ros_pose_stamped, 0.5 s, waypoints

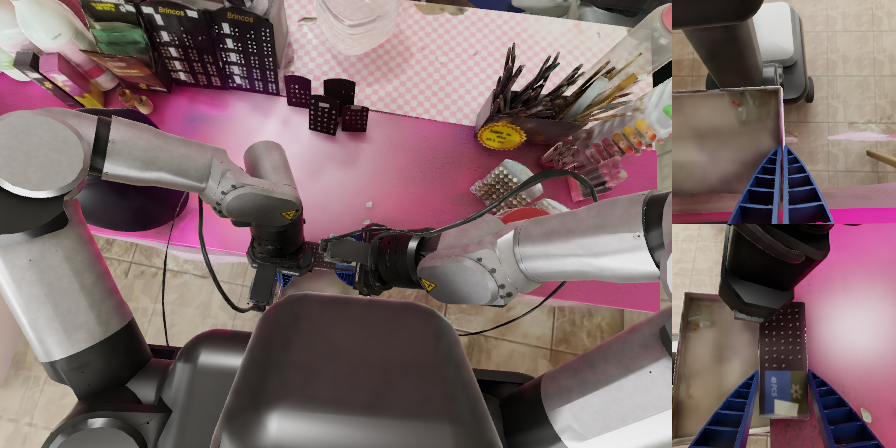R 215 -19 20, 5 54 -84, 100 -8 1, 47. L 164 103 -22, -47 3 -88, 7 100 0, 3. Camera 134 -11 718, 21 2 -98, 8 -100 0
right_pose: {position: {x: 0.2152, y: -0.0191, z: 0.0196}, orientation: {x: -0.702, y: -0.653, z: -0.212, w: 0.188}}
right_gripper: {position: 0.0472}
left_pose: {position: {x: 0.1642, y: 0.1027, z: -0.0223}, orientation: {x: -0.033, y: -0.969, z: -0.010, w: 0.243}}
left_gripper: {position: 0.0028}

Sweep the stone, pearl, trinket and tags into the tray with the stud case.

right_pose: {position: {x: 0.2190, y: -0.0335, z: 0.0494}, orientation: {x: -0.703, y: -0.652, z: -0.213, w: 0.187}}
right_gripper: {position: 0.0419}
left_pose: {position: {x: 0.1640, y: 0.1026, z: -0.0223}, orientation: {x: -0.033, y: -0.969, z: -0.010, w: 0.243}}
left_gripper: {position: 0.0000}
